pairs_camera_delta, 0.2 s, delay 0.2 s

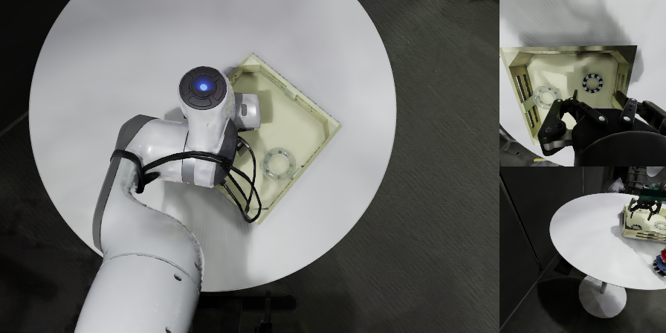R -68 -74 914, 0 12 99, -75 -66 8, 88. Camera 963, 0 -12 -99

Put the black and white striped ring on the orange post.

position x=+0 y=+5 z=+19 rotation rx=+0.0 ry=-0.1 rz=+0.0 grip=-15
